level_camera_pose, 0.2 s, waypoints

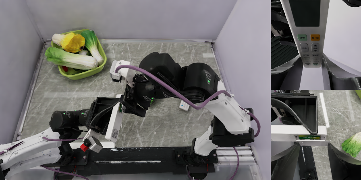R -12 536 275, -77 62 15, 18 -2 98, 59. L -38 559 271, 86 -50 -14, 49 87 -7, 35. Camera 961, 2 86 51, 100 -3 0
R497634319423562515518498598059 L490640318586450486549587493035

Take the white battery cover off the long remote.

R500633320424562516519497598054 L490640318586450486549587492000
